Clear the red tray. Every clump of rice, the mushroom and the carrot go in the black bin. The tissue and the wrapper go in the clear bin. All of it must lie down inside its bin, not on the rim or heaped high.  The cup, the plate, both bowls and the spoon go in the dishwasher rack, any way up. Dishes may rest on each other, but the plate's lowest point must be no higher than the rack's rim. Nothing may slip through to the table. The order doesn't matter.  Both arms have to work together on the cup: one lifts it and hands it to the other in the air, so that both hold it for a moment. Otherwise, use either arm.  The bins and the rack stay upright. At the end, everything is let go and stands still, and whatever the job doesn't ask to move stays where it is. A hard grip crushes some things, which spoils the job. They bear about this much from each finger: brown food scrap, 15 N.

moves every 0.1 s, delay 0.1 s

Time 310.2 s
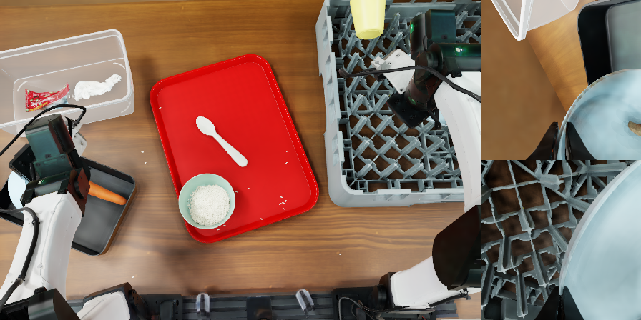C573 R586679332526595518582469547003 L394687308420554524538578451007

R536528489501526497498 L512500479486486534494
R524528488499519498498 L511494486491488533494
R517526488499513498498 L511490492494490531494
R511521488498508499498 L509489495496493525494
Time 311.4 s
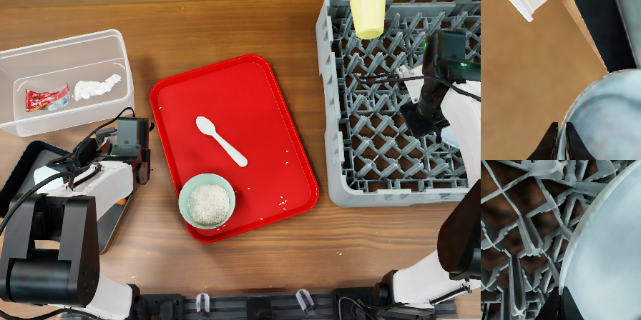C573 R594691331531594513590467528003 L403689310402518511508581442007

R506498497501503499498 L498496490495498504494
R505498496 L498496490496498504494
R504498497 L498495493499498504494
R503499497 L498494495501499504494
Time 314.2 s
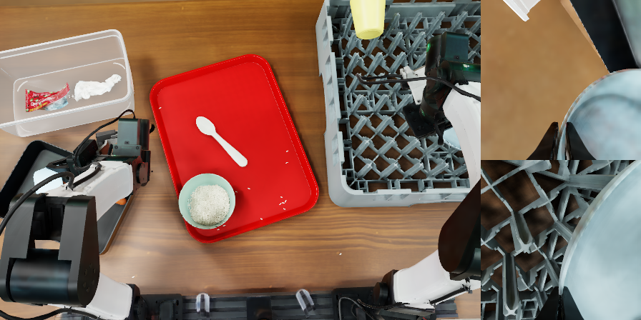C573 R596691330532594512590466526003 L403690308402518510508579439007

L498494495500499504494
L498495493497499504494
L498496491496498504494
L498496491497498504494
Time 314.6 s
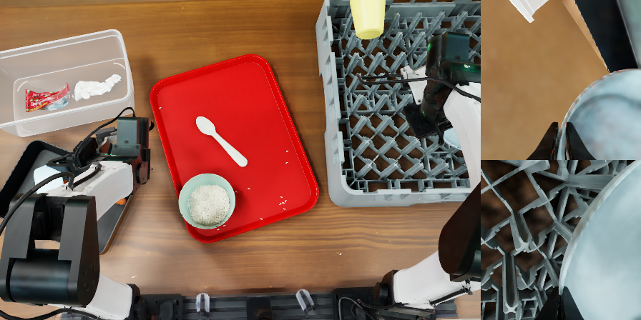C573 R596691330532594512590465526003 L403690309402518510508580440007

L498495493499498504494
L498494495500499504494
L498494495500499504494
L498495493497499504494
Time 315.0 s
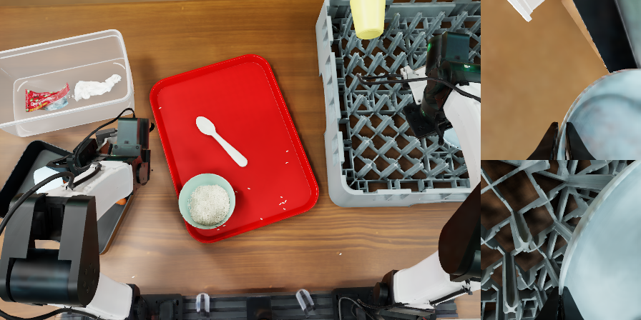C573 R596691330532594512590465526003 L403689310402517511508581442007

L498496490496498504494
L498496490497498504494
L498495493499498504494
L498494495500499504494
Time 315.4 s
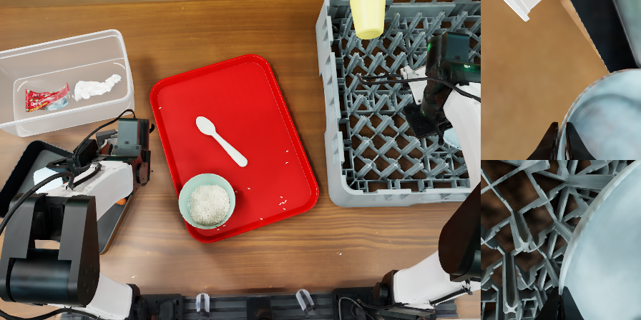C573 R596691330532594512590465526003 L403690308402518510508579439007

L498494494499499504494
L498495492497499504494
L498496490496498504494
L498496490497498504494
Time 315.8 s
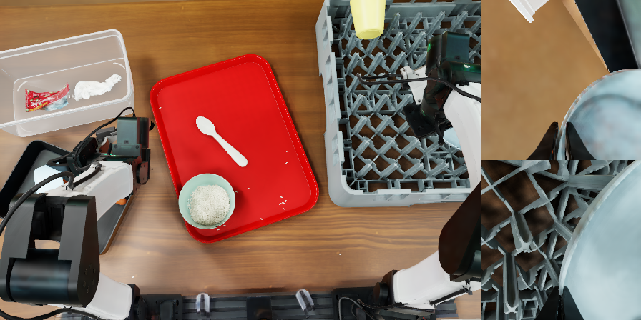C573 R596691330532594512590466526003 L403690309402518510508580440007

L498495493499498504494
L498494495500499504494
L498494495500499504494
L498495493497499504494
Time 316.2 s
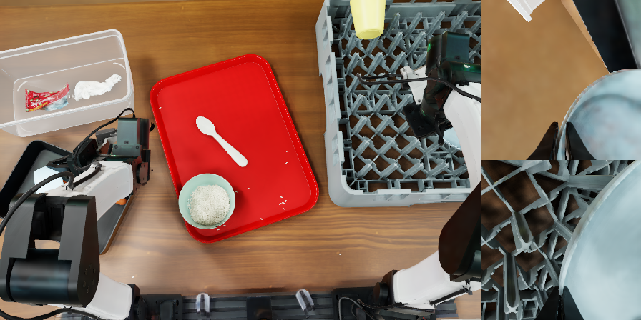C573 R596691330532594512590466526003 L403689310402517511508581442007

L498496490496498504494
R500500500500500500540 L498491490500498501494
R500500500500500500540 L498485491505498497494
R500500500499500500528 L498478496513498489494
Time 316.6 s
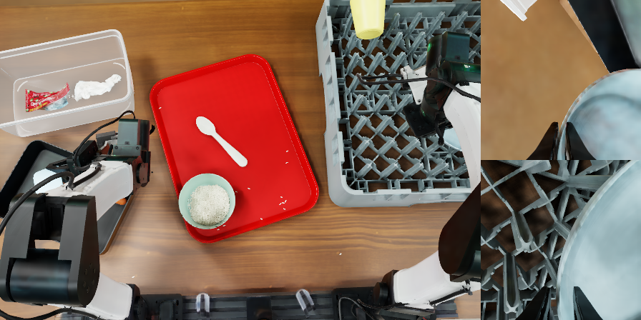C573 R596691330532594513590466526041 L403690307402519509509577437007

R500501499499500500505 L498473499519497482494
R499495498 L507470504526498475494
R498488496 L514471507531498471494
R495470496501501500500 L532473513534500467494
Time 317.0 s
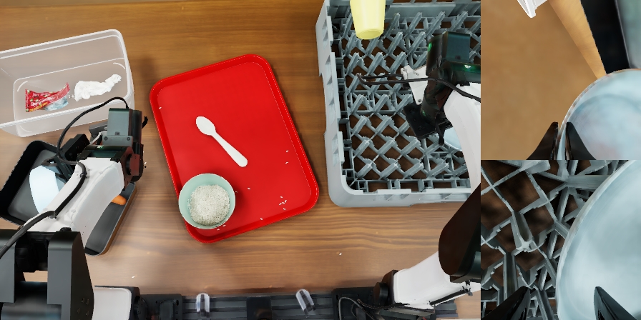C573 R596690328532594511590466526045 L405681308408538513527583451007

R494453500504501500500 L547476518535502465494
R484447508510502501500 L561483523533503463494
R473450512513502502500 L567488523531503461494
R454464513514501507500 L570493523527502460494
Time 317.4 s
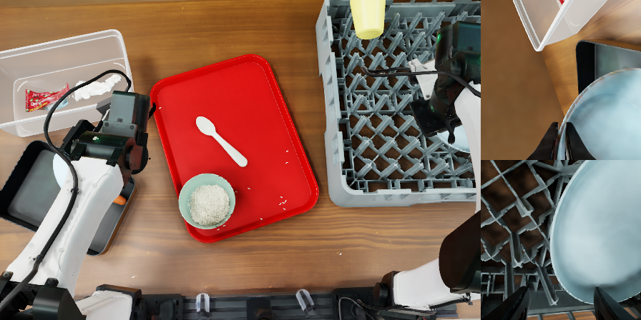C573 R592676327532594515591465523045 L422674316427560533554580474007

R442475514516501511500 L572496522523502459494
R427481515518501516500 L573500522517502458494
R419483515519501519500 L575505522513502458494
R414487512517500522500 L576505523509503457494
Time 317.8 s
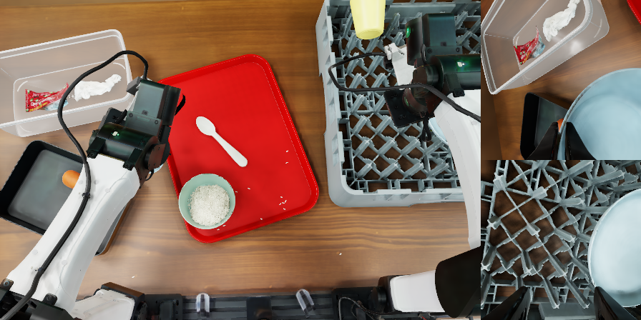C573 R571668331520592535594471520045 L445673325457574551581557486007

R414492508513499523500 L577506521506504457494
R414493506510498525500 L577504520502504457494
R415493505508497526500 L577502518500505458494
R421495503505496526500 L572505516497505461494
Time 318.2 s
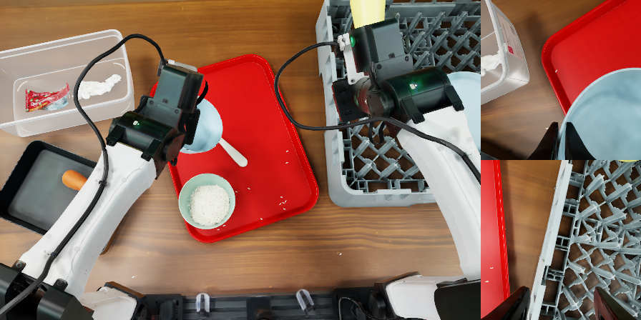C573 R543663335497586551597491521045 L469675334493581559597519484007

R425498502503495525500 L567506513494506464494
R438510502499494521500 L552506508493505472494
R449522503496494516500 L539505504494504479494
R465534503494496510500 L524500500496502487494
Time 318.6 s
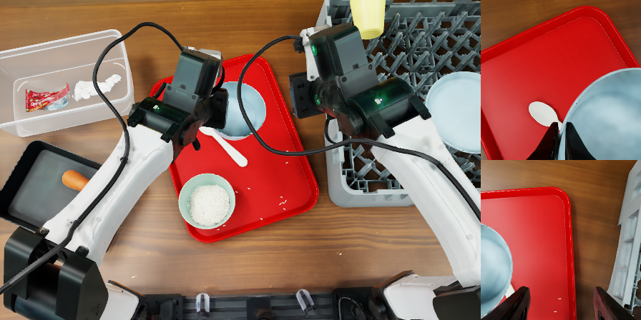C573 R524661337474578557596512527045 L485679339520581555598490480007

R473541504493496506500 L513497499498501492494
R482546503492497502500 L507495500499501495494
R486546503493498500500 L503495500500501497494
R489543503493498499500 L502495501
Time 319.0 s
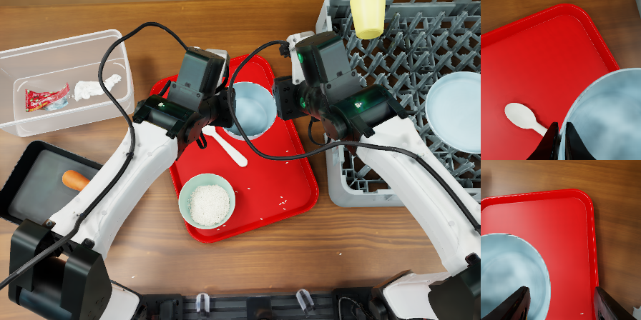C573 R519669339469577556594517528045 L488679339525581553597484480007

R490540502494498498500 L501496500
R491535501494498498500 L501496501
R492532499494498498500 L501496501
R492521501495498499500 L501496501
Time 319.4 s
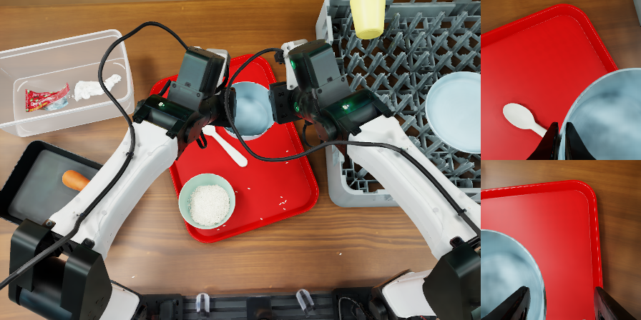C573 R518675340469578555594517528045 L488679339525581553597484480007

R491512503497498500500 L500497501
R491509503 L500497501
R491509503498498500500 L500497500
R491509503 L500497501
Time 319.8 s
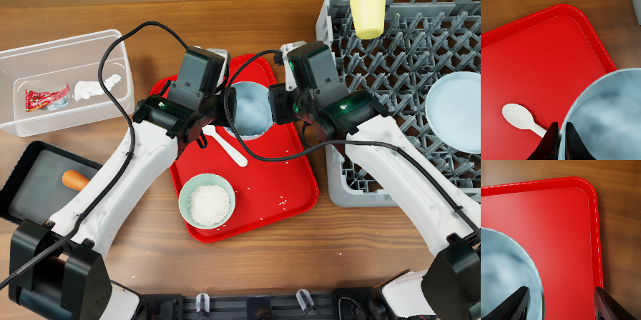C573 R518677340470578554594517528045 L488679339525581553596483479007

R491510503498498500500 L500497501
R491510503497498500500 L500497501
R492510502497498500500 L500497501
R491510502497498500500 L500497501
R491510502497498500500 L500497500
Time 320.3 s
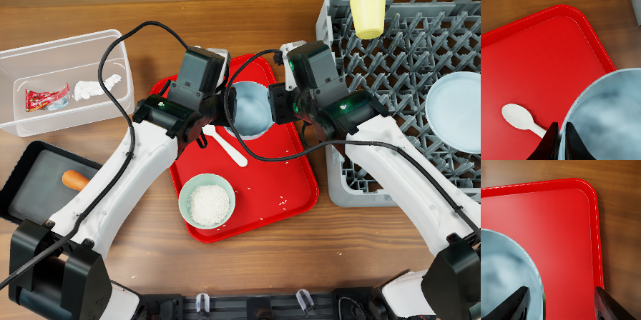C573 R517676340469578554594517528045 L489678339526581553596483479007

R492510502497498500500 L499499500
R492510502497498500500
R491510502497498500500
R492510502497498500500
R492510503497498500500
R492510503497498500500
R492510503497498499500
R492510503497498499500
R492510503
R492509503
R492509503
R493506502
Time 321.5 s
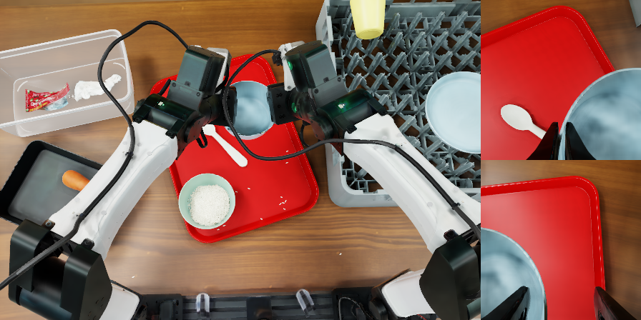C573 R517678340470579553594517528045 L489678339526581553596483479007

R494502502
R494502502
R495502502
R495502501
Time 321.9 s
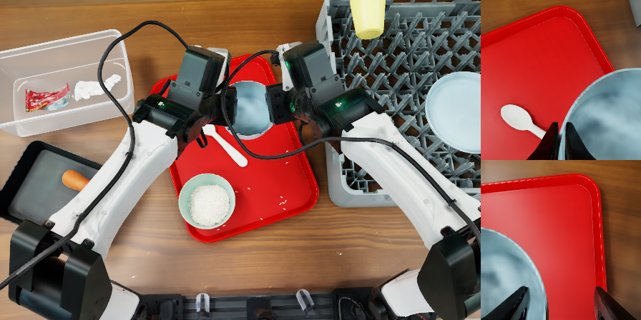C573 R516678340470579553594517528045 L489678339526581553596483479007

R496502501
R497502501
R497501501
R498501501
R498501501500500501460
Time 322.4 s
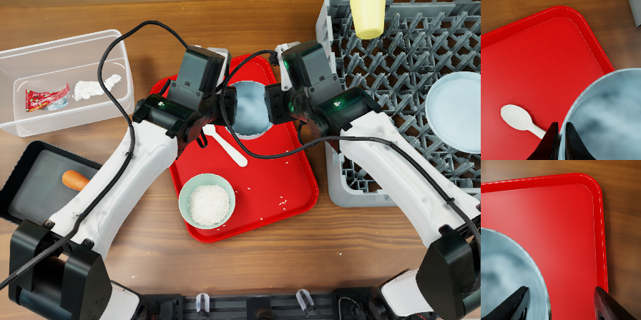C573 R516679340469580552594518529045 L489678339526581553596483479007

R498501501500500501460
R498501501500500500478
R503502503500501499495
R504502503500502499495
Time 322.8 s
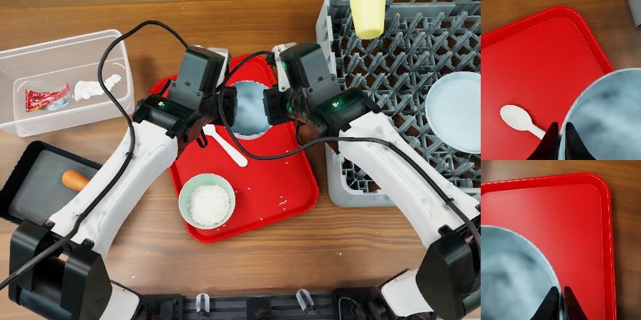C573 R514679340466579551593520531006 L489678339526581553596483479007

R504502503500502499495
R504502503
R504502503
R504502503
R504502503
R503502503
R502502502
R502502502
R502502502
R502502502
R502502502
R502502502
R502502502
R502502502
R502502502
R502502501
R503502501
R503502501
R503502501
R503501501
R503502501
R503501501
R503501501
R503501501
R503501501
R503501501
R503501501 L500499500500499500528
R503501501 L500499500500500500528
L500497499500500499518
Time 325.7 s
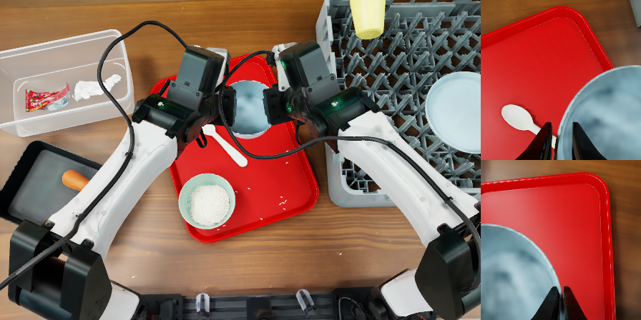C573 R515680341470580552594517528005 L488677339526580554596482479033

R497496498 L500499499
R495495497501497502496 L499494497500500500500
R495495497500497502496 L498488495
R495495497500497502496 L497480493
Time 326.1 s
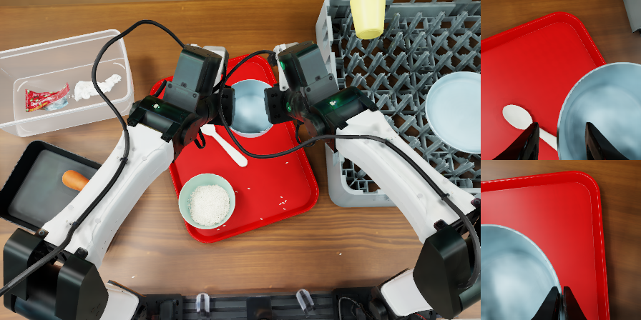C573 R516680341471580552595516527005 L488674337527580555596482480033

R495495497500496502496 L498475494
R495495497500496503496 L498469495501503500500
R495495496500496502496 L497466494502504500500
R499492497501496503496 L495478489502509501500
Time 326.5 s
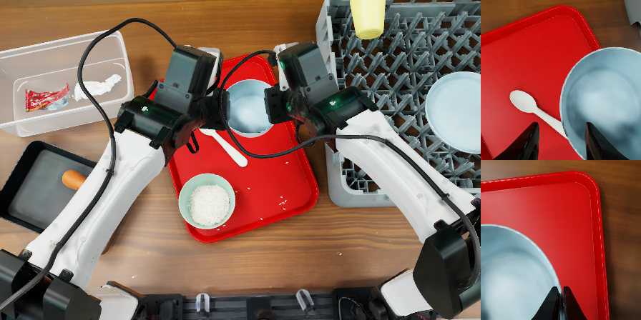C573 R516680341471580552595516527005 L485667332526581552596482480033

R504489498501496503496 L493492485501513502500
R519485500501500503496 L487512480499519503500
R531481501502503504496 L483531473497522504500
R547483500500513504496 L483543469497525504500
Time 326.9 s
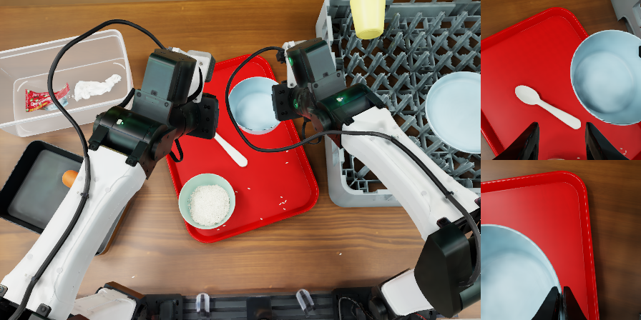C573 R523681344476581553597516520005 L480666326531581550593483469033

R558488496498521504496 L484544468498527502500
R566494495496531504496 L484542467500528500500
R572498497496538503496 L485541467502528498500
R574499499498543503496 L485540467504528497500
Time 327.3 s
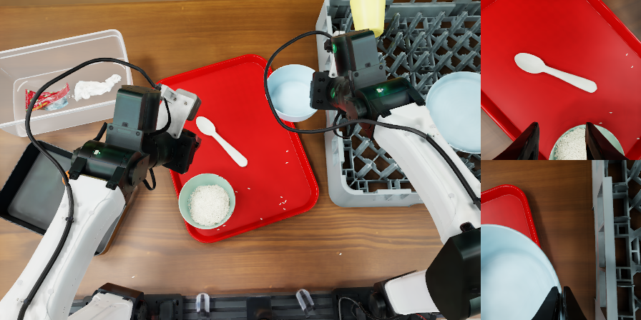C573 R545679345492584554598517489005 L472680315540581542585483451033

R574498501499545502496 L485540466505527496500
R569497500501546502496 L487538467506525495500
R564495502503546501496 L489535468507523494500
R551499504505540501496 L493528473506518494500
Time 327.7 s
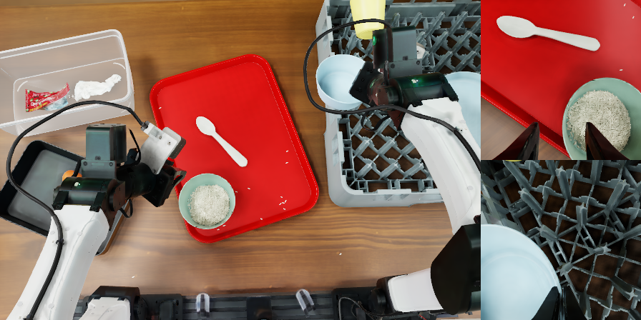C573 R569681346519585550581515443005 L464693304550578537574482436033

R542504504506534500496 L495522478504513494500
R527514500504523500496 L500511490503510495500
R517520499503516500496 L503505499501507496500
R507523494499508500496 L504502502500506497500
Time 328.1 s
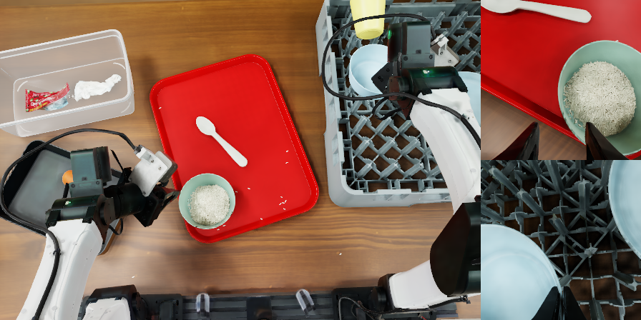C573 R580683348535581546561518423005 L462697299556575536569483429033

R502526490496503501496 L503504502499504497500
R499514495498500501496 L503503502499503497500
R498504499500499501496 L503503502498503498500
R498504498 L502504501498503498500
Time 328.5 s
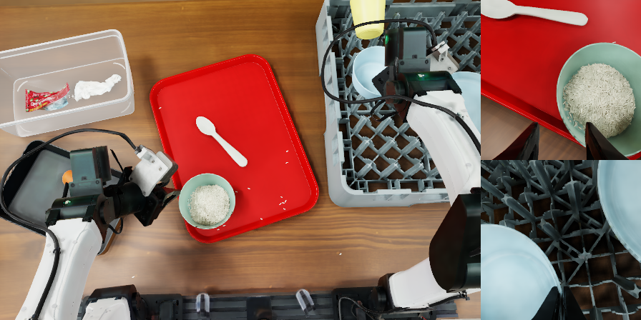C573 R581686347537582545558518420005 L462697299557574536568483428033

R498504498 L502504501498503498500
R498504498 L502503501498503498500
R498504498 L502503501498502498500
R498504498 L502503502498502498500
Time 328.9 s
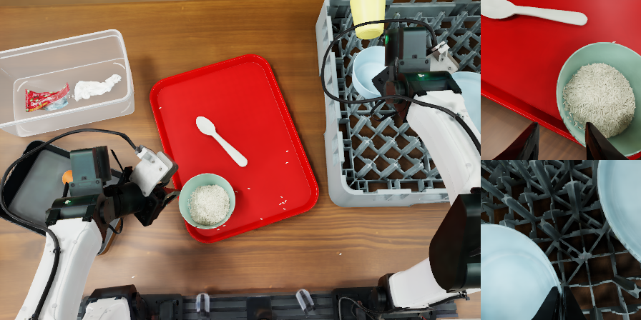C573 R581686347537581545558518420005 L462697299557574535567483428033

R498504498 L502503501498502498500
R498504498 L502503501498502498500
R498503498 L502503501498502498500
R498503498 L502503501498502498500
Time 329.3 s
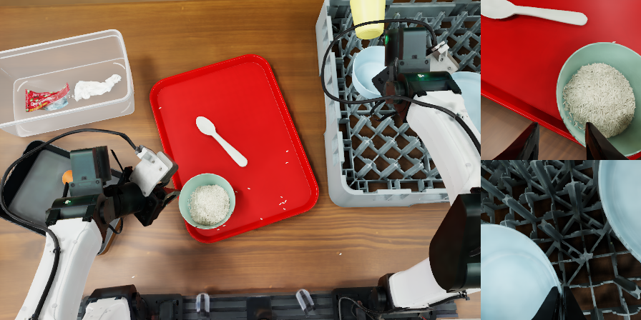C573 R581687347537581545558518420005 L462697299557574535567483428033

R498503498 L502503501498502498500
R498503498 L502502502498502498500
R498503498 L501500502
R498503498 L501498503
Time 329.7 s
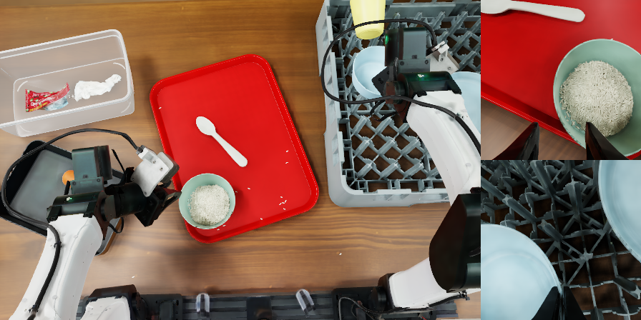C573 R581687347537581545558518420005 L463699299558575532566480428033

R499503498 L500497504
R499503498 L500497504
R498503498 L500497504
R498503498 L500496504
R498503498 L500496504
R498503498 L500496503
R498503497 L500497503
R498503498 L500497503
R498503497 L500497503
R498503497 L500497503
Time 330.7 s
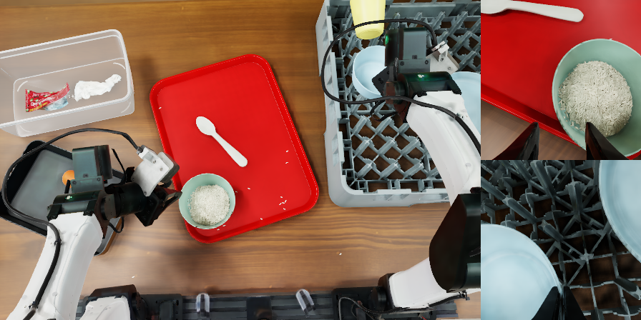C573 R581687348537581546558519420005 L463699299559574532566480427033

R499503497 L500497503
R498503497 L500497503
R498503497 L500498502
R498503497
R498503497
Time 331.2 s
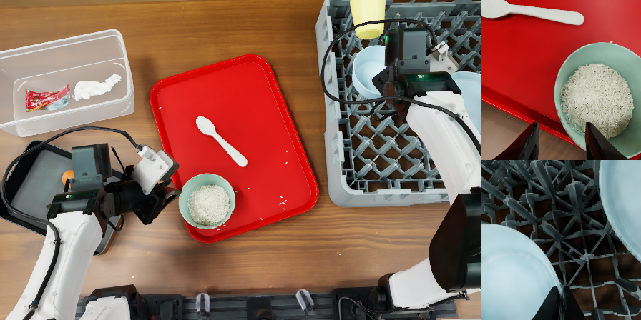C573 R581687348537581546558519420005 L463698300559574533566480427033

R498503497
R498503497 L501506501
R499502498 L503512502499498500500
R499502498 L508518507
R499502498 L512525506497497500500
R499502498 L516534501494496500500
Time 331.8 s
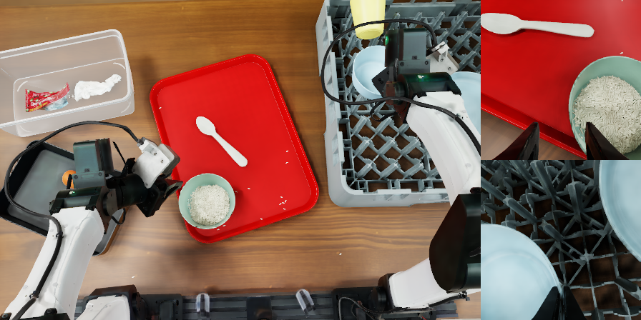C573 R581687348537581546558519421005 L464698305559572537566485426033

R499502498 L517538497492496500500
R499502498 L515537493490496501500
R499502498 L513535490490496501500
R499501499 L508529487491496502500
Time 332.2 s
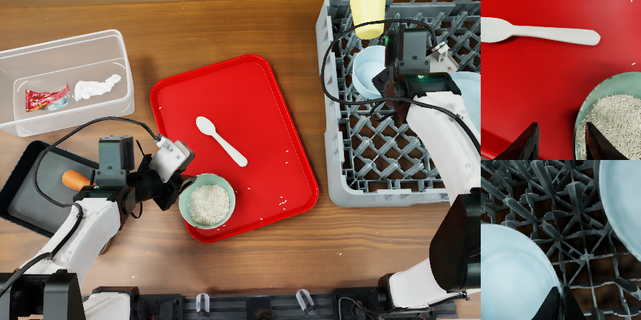C573 R581687348537581546558519421005 L470706309560571537565484426033

R499501499 L505525485491497502500
L502515490494497502500
L500508497497498501500
L499506497498498501500
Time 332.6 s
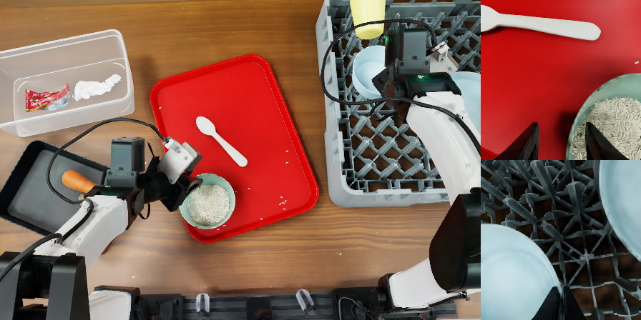C573 R581687348536581546558519421005 L472710308559573535566481427033

L499506497
L499505497
L499505497
L499505497
L499505497
L499505497
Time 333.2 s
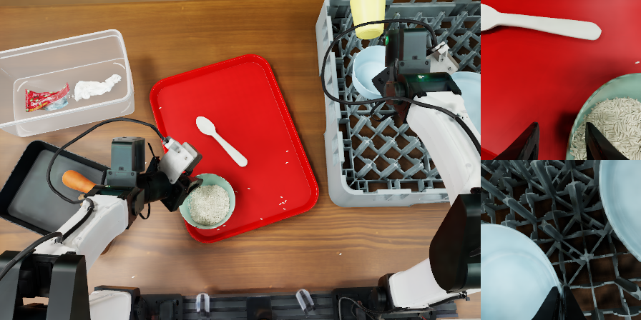C573 R581687348536581546558519421005 L472710308559573535566481428033

L499505496
L500505495
L500505495
L500505495
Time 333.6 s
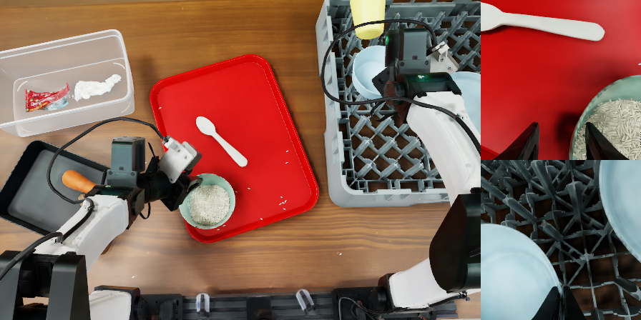C573 R581687348536581546558519421005 L472710309558573535567481428033

L500505495
L500505495
L500505494
L500505494
L500504494
L500504495
L500504495
L500504495
L500504495
L500504495
L500503496
L500502498
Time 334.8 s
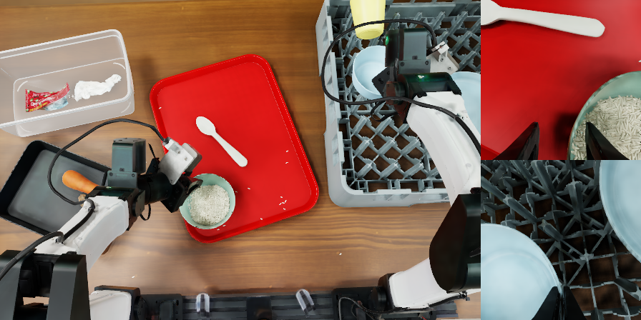C573 R581687347536581546558519421005 L472711308558574535567480429033

L500501499
hold
hold
R500500500500500500537 L501500499500500500467
R500500500500500500537 L501500499500500500467
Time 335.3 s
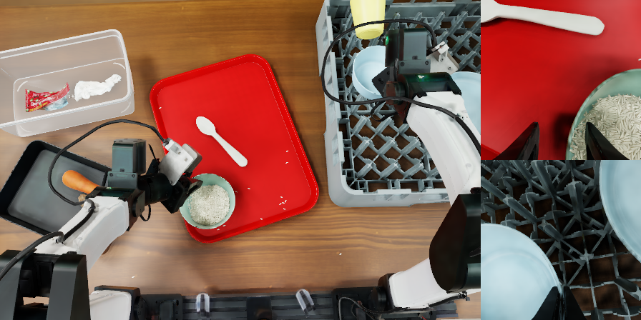C573 R580688346534583543559517421018 L472711307558574534567480429011

R502494504503501499522 L500500500500500501490
R505485508506503498500 L498501499500500501493
R506477506508504497500 L498500500500500501493
R506468506509504497500 L498499499500500501493
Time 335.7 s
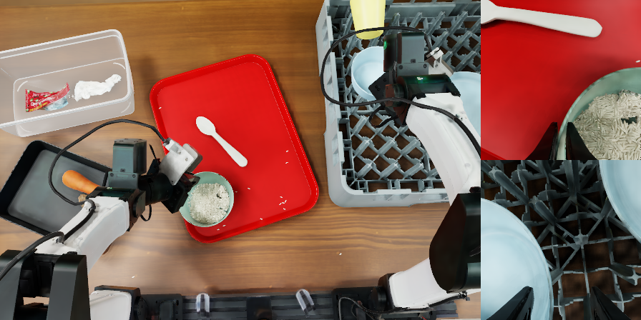C573 R579690344532585541560515422040 L472711307559573534567480429008

R505459505509504497500 L499492500
R503451505510504497500 L499485501501500501493
R500439510513504497500 L499472503501500502493
R497432513515503497500 L500460509503500502493
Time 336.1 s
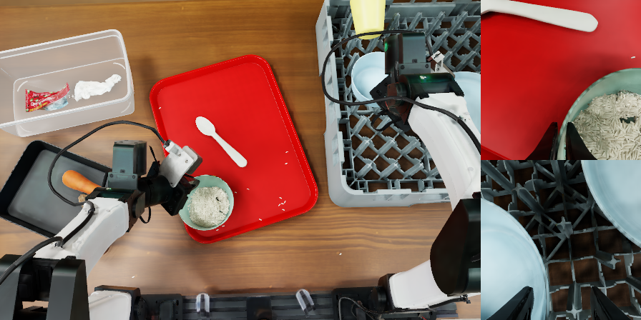C573 R579687339532588535561510421040 L472711303557576529568476431008

R488438514515498497500 L493445518508500503493
R482446513514494497500 L485438521511500504493
R471464509509487496500 L468441519514500509493
R462477507506481496500 L452445519516499513493
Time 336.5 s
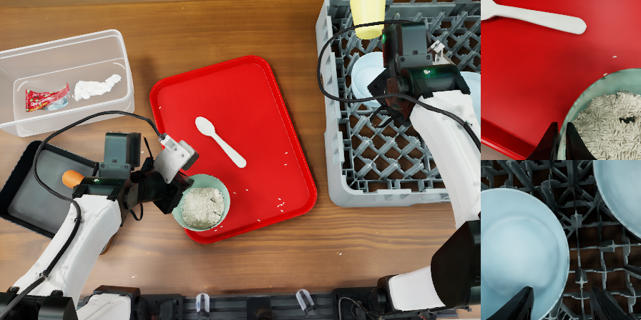C573 R572679339528588539568511427040 L468698304553580529570478432008

R455487505505476496500 L437453519515498517493
R452494502503474496500 L428458518514499520493
R451502502501472496500 L422465517513499523493
R450507503500472496500 L419470516511499525493
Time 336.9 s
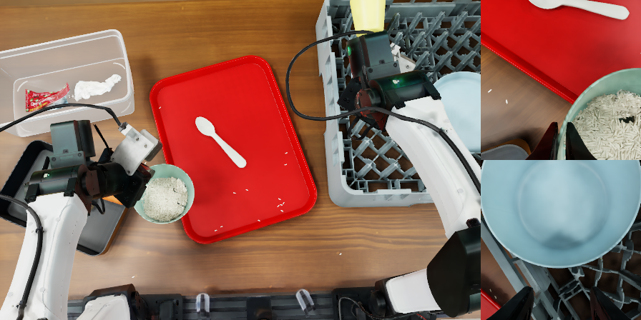C573 R556683336517590540587506450040 L446689306536586537577495436008

R449508503500471497500 L416473514509498527493
R448510502500471497500 L414474511506498528493
R447509503501471497500 L413476508504497531493
R446507504502470497500 L412478506502495533493
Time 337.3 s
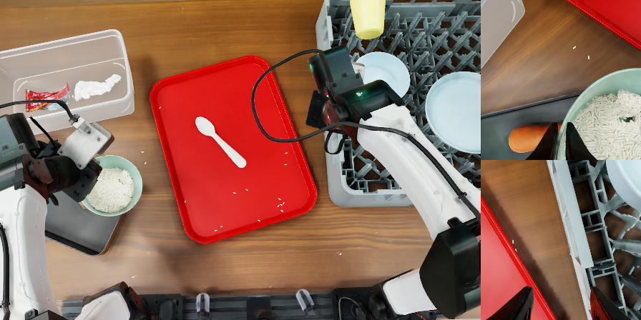C573 R539688332505593538598503482040 L420684309511590542579518442008

R445504506503470498500 L413485502499493537493
R443502508504470499500 L413489499497490540493
R441500509504470499500 L423493496494487544493
R439498510505470500500 L433498491491483545493
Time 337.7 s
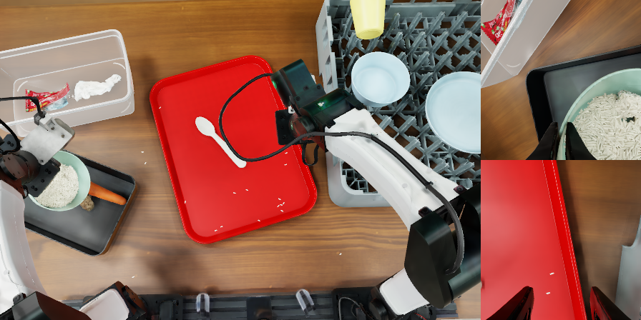C573 R523695328494595530599500516040 L394681312471585544571550450008

R438498510506470501500 L456509482486480544493
R438499509506470502500 L473514479484479543493
R440499510506472502500 L490512477484479541493
R442498510507474503500 L498507475485478540493
